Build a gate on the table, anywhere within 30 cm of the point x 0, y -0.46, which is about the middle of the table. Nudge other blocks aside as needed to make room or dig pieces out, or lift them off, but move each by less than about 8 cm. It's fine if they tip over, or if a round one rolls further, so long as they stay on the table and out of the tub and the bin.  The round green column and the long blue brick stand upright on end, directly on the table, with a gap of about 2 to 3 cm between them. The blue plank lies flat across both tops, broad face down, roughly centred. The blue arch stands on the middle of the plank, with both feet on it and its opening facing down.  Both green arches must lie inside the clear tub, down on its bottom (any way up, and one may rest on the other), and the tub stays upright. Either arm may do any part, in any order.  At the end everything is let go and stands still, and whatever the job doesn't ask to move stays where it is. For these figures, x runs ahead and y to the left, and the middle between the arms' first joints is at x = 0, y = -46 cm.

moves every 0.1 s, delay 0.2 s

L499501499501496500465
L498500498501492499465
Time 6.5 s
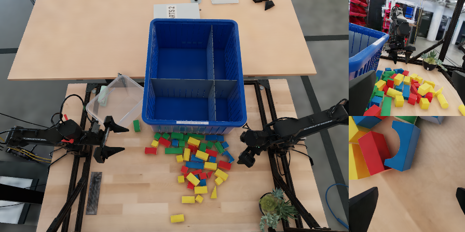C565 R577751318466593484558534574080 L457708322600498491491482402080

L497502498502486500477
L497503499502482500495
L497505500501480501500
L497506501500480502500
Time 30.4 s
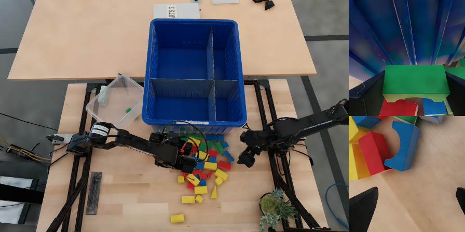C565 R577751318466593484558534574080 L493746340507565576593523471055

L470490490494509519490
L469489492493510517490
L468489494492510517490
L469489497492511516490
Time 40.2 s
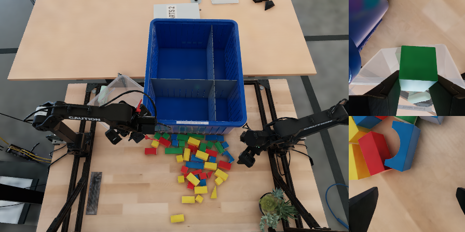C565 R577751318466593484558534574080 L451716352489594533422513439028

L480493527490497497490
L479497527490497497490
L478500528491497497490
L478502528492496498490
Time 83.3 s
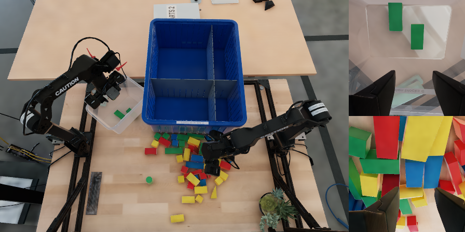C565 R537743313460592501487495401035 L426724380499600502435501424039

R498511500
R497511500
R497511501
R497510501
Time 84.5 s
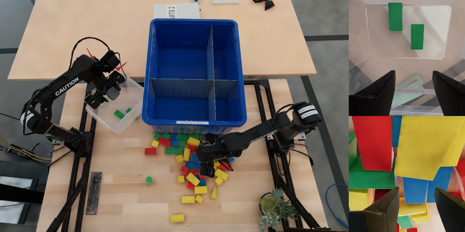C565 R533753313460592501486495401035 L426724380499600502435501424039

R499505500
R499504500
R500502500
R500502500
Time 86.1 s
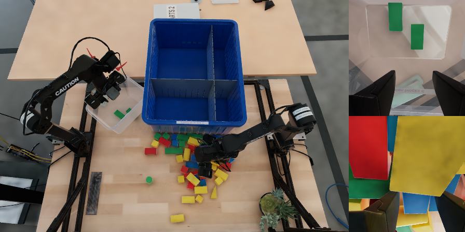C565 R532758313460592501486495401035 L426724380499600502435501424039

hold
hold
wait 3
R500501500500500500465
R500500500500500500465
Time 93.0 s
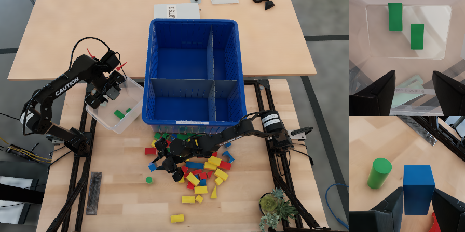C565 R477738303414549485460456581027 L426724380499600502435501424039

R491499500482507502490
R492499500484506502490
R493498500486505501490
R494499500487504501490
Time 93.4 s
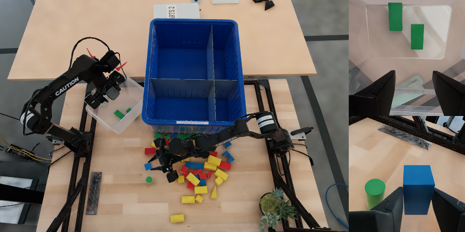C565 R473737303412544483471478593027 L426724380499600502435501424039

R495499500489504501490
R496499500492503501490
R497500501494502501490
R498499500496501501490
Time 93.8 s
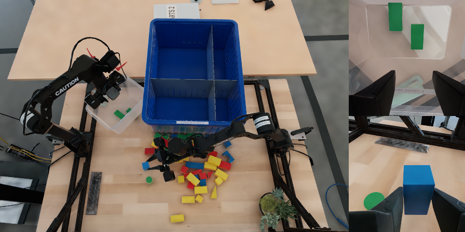C565 R471737304410540482477492597027 L426724380499600502435501424039

hold
hold
hold
hold
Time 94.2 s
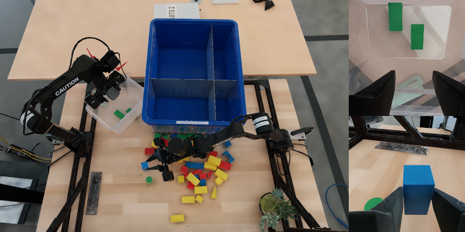C565 R470737304410539481478495597027 L426724380499600502435501424039

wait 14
R500505500
R500512498
R500514499
R500513500
R500511499
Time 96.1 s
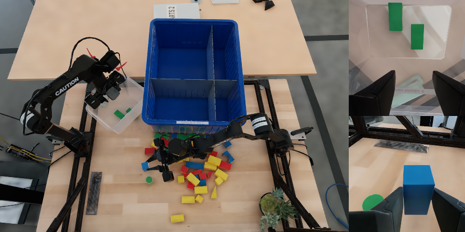C565 R470740304410539481478495597027 L426724380499600502435501424039

R500510499
R500508500
R500508500
R501508500
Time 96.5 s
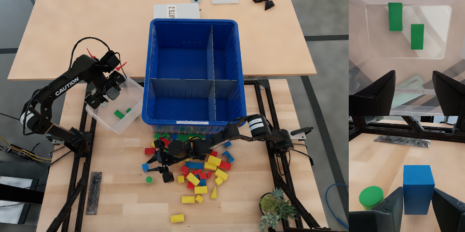C565 R470744304410539481478495597027 L426724380499600502435501424039

R500506500
R501507500
R500506500
R500506500
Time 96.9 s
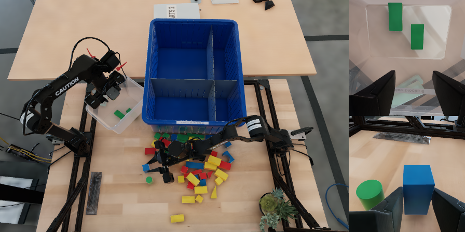C565 R470747304410539481478495597027 L426724380499600502435501424039

R500505500
R500504500
R500504500
R501504500
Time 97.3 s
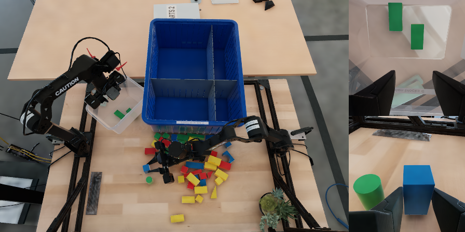C565 R470748304410539481478495597027 L426724380499600502435501424039

R500503500
R500504500
R500504500
hold
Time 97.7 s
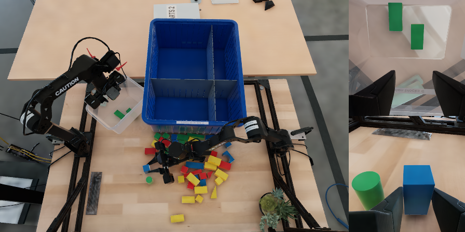C565 R470750304410539481478495597027 L426724380499600502435501424039

R501502500
R501503500
R500504500
R500504500
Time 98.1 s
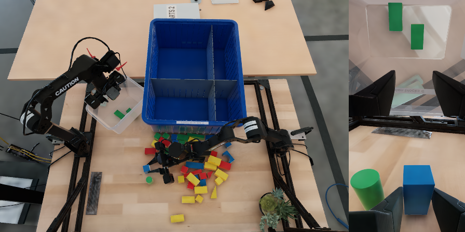C565 R470750304410539481478495597027 L426724380499600502435501424039

R500502500
R500502500
R500503500
R500503500
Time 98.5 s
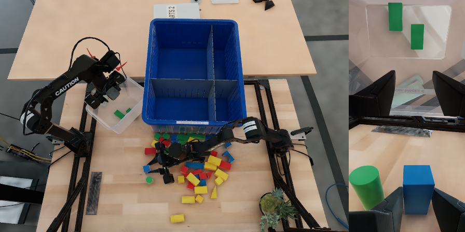C565 R470751304410539481478495597027 L426724380499600502435501424039

R501503500
R501502500
R501503500
R501503500
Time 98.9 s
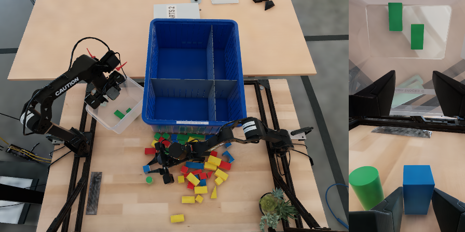C565 R470751304410538481478495597027 L426724380499600502435501424039

R501502500
R501502500
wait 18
R500500500500499500514
R500500501500500500510
R500499500500500500509
R499497500
R498496500
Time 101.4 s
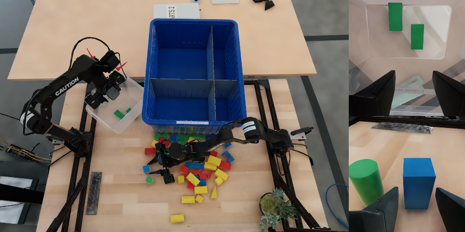C565 R471753304410540481477495597037 L426724380499600502435501424039

R499496500
R499492500
R500488500
R500485500
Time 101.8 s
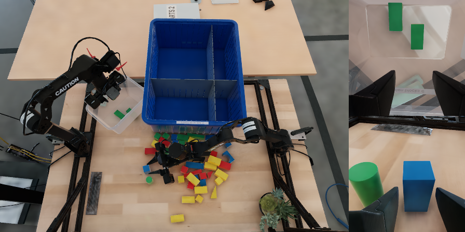C565 R471752304410539481477495597037 L426724380499600502435501424039

R500490500
R500492500
R500488500
R500484500
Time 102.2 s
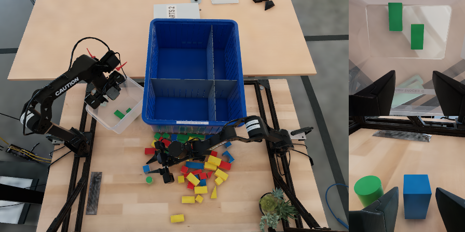C565 R471747304410539481477495597037 L426724380499600502435501424039

R500489500
R499496500
hold
hold
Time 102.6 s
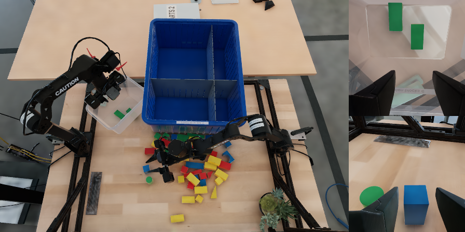C565 R470743304410539481477495597037 L426724380499600502435501424039

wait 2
R501501500
R502500499498501499500
R504501499496502497500
R504499498494503496500
R506499498492503494500
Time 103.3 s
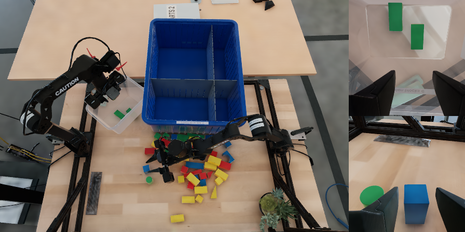C565 R471743304410540481478498598037 L426724380499600502435501424039

R508499497490504493500
R510499498489505492500
R512498497487506491500
R513498497486508490500
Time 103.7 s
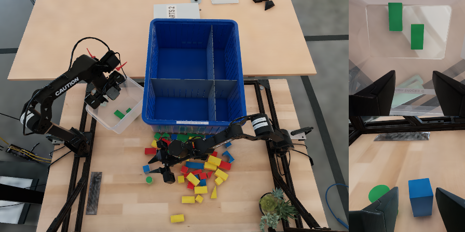C565 R474743303413546481485512598037 L426724380499600502435501424039

R515499497485509489500
R516499497484510488500
R518499496483511487500
R520499496483512487500
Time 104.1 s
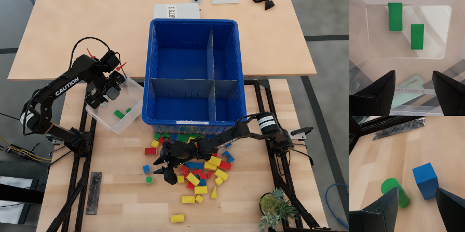C565 R479743303419556482501532595037 L426724380499600502435501424039

R523499498483513487500
R524499498483514486500
R525498498483515486500
R527498498482516485500
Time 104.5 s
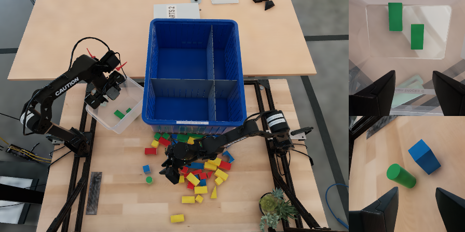C565 R487743303426565482522548585037 L426724380499600502435501424039

R529498498483517485500
R529498499484518486500
R530499500484519486500
R531498501485519486500
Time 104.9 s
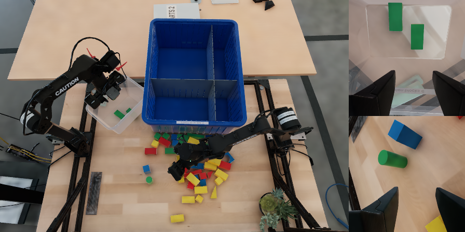C565 R500742303438577483554557561037 L426724380499600502435501424039

R532498501486520486500
R532498502487520486500
R532498502488520487500
R532498503489521487500
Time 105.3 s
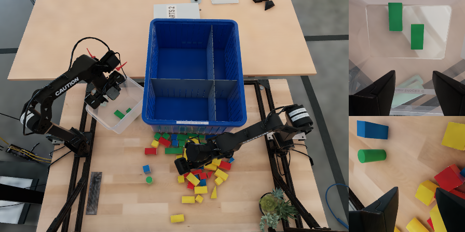C565 R513742303450585484579553532037 L426724380499600502435501424039

R532498504490521488500
R532499504491520488500
R531498505492520489500
R530498504492520490500
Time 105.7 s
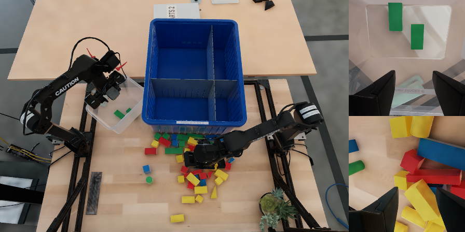C565 R527741305461591486592540501037 L426724380499600502435501424039

R528499505494519491500
R526499505495517491500
R525499505496516492500
R522498504496515493500
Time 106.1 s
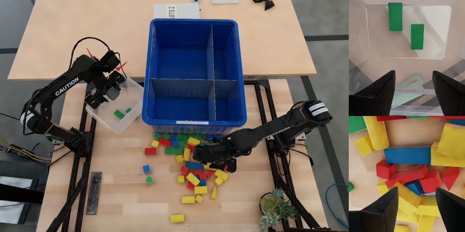C565 R538740307470595488593527474037 L426724380499600502435501424039

R520499503497513494500
R517498504497511495500
R515499504498510496500
R512499502499508497500
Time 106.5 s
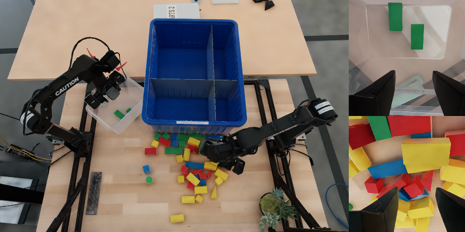C565 R547740308476596489588517456037 L426724380499600502435501424039

R509500502499506498500
R505500501499503499500
R502500501
hold
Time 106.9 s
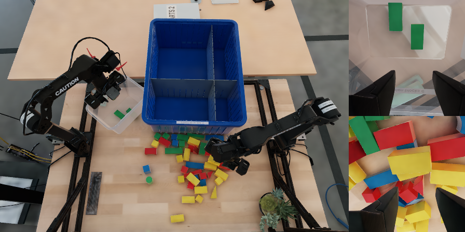C565 R551739309478597490585514449037 L426724380499600502435501424039

hold
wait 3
R505504503500503499500
R517515511499512495500
R530526519498522491500
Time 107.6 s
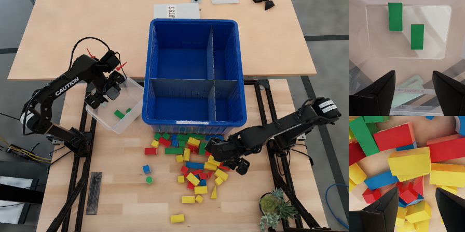C565 R551739309478597490585514448037 L426724380499600502435501424039

R538532524497527489500
R538529522498525490500
R527520514499518493500
R512508505499508497500
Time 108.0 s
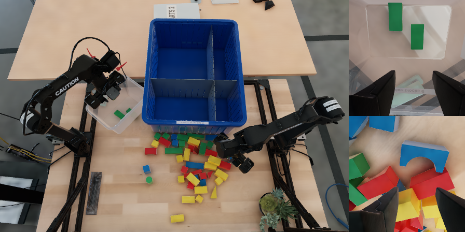C565 R565750317488599494564503423037 L426724380499600502435501424039

R502501500
hold
hold
hold
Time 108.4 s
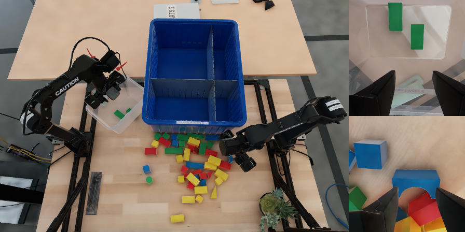C565 R568752318491599494558501419037 L426724380499600502435501424039

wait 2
L507497489500499500500
L514492479500498499500
L518492471500496499500
L519493470500496499500
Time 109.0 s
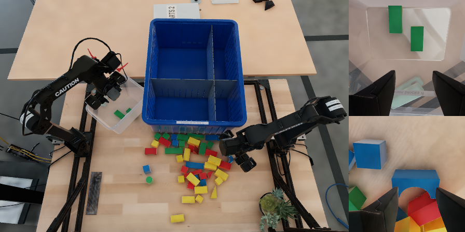C565 R568752318491599494558501419037 L429723376500600502435502424039

L520494469500496499500
L513496480500497499500
L513498479500498499500
L516499475501497498500
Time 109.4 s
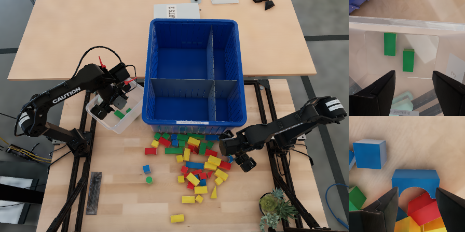C565 R568752318491599494558501419037 L437721365501600502440502420039

L520500468500496498500
L514500478500496499500
L514502478500497499500
L517504475500497498500
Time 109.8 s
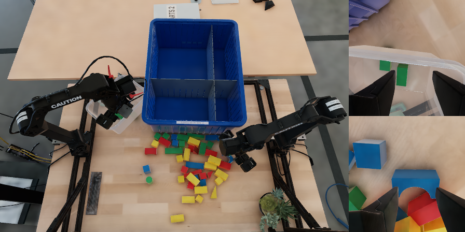C565 R568752318491599494558501419037 L443720355503600502444503418039

L520505469500496498500
L514504478500496499500
L515503478500497499500
L519504476500497498500
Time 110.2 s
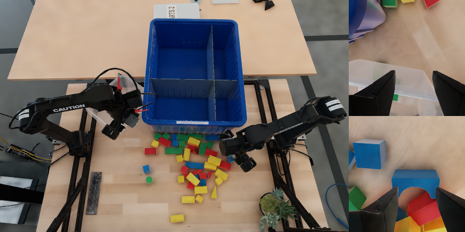C565 R568752318491599494558501419037 L449722346504600503447505416039

L523505471500496498500
L516504480500496499500
L517503481500497499500
L522504478500496498500
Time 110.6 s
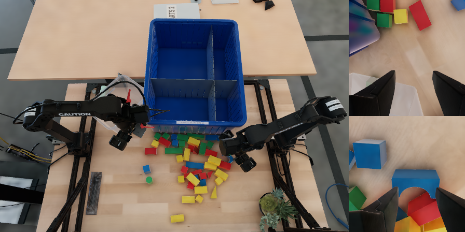C565 R568752318491599494558501419037 L457724336506600504450506413039

L526505473500496497500
L518503481500496498500
L519504483500496499500
L525505481500496498500
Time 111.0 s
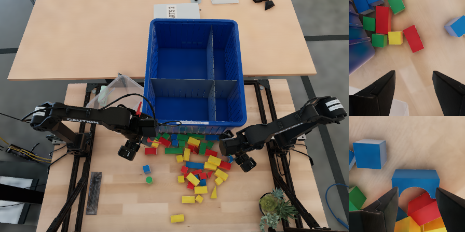C565 R568752318491599494558501419037 L465726328508600504455507411039

L529506478499496498500
L521504485499497498500
L522505487499496498500
L528508486499496498500
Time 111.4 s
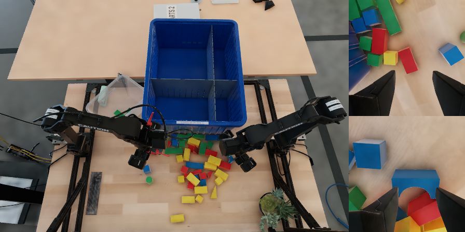C565 R568752318491599494558501419037 L475728320510599504460508409039

L533510484499495498500
L523507489499497499500
L523509492498497499500
L528512492497496498500
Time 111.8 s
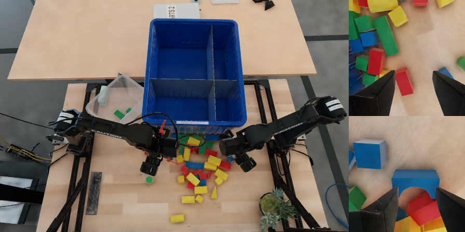C565 R568752318491599494558501419037 L486732315512599504465508407039

L533515491497496498500
L523510494498497498500
L523511496498497498500
L528515497497496498500
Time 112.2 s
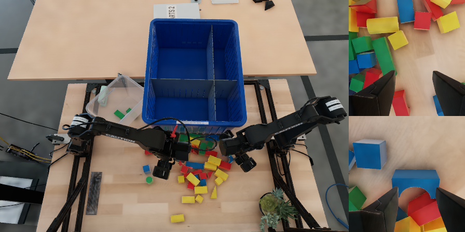C565 R568752318491599494558501419037 L496737312514599502470506405039

L533518496496495498500
L522513497498497499500
L520513498498497499500
L521514498497497499500
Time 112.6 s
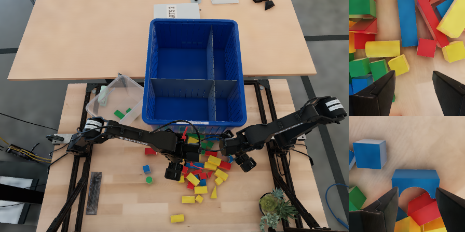C565 R568752318491599494558501419037 L507744311516599499476503403039

L521515498497497499500
L517512499498497499500
L514510499
L508505500
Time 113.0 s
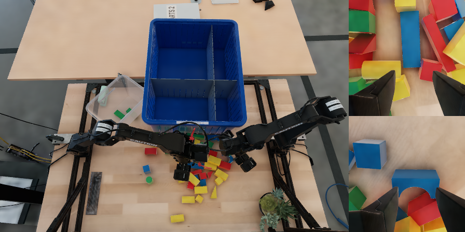C565 R568752318491599494558501419037 L514749311518598497479500402039

L505504500499499500500
L505506499
L506507499499499499500
L505506499
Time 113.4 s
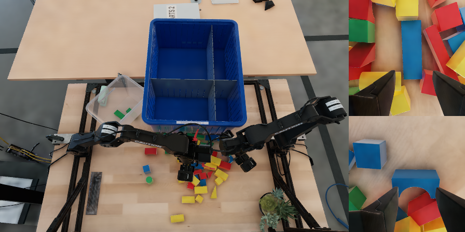C565 R568752318491599494558501419037 L517752311518598496481500402039

L504505500499499500500
L504504500
L504503500
L503504499499499499500
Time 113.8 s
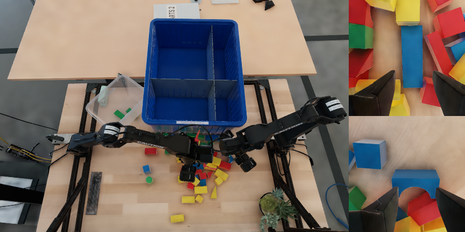C565 R568752318491599494558501419037 L519754311518598495482499402039

L502503499
L501502500
hold
hold
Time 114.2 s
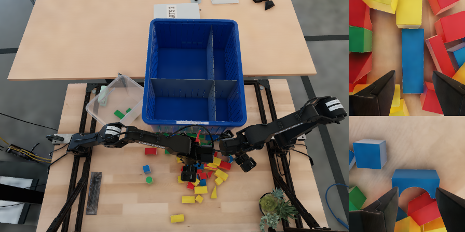C565 R568752318491599494558501419037 L520755310519598495482498402039

hold
hold
L501507500
L503512501
L503510501
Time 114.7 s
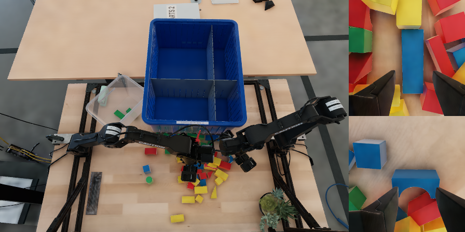C565 R568752318491599494558501419037 L520756310519598495482498402039

L502508500
L502507499
L502509500
L501506500
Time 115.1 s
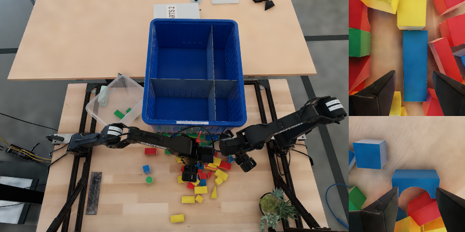C565 R568752318491599494558501419037 L521760311519598495483498402039

L501505500
L501505500
L501505500
L501505500
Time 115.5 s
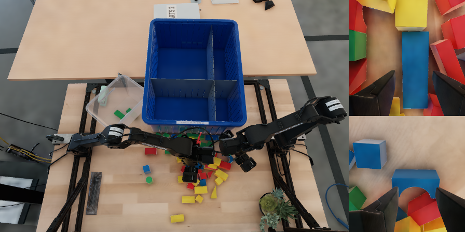C565 R568752318491599494558501419037 L521762310519598495483498402039

L501504500
L501504500
L500502500
hold
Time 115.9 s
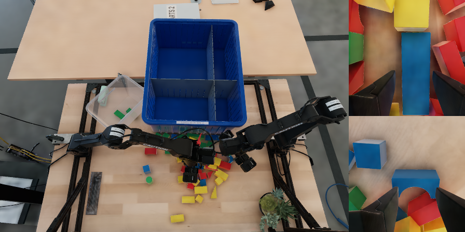C565 R568752318491599494558501419037 L522764310519598495483498402039

hold
hold
hold
hold
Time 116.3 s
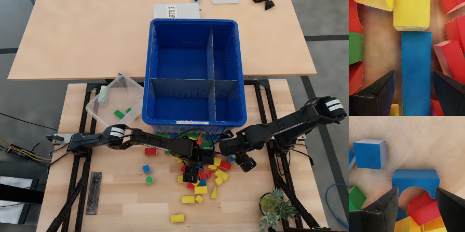C565 R568752318491599494558501419037 L521764310519598495483498402039

L500500500500500500461
L500500500500500500461
L500500500500500500474
L500500500500500500474
L500500500500500500474
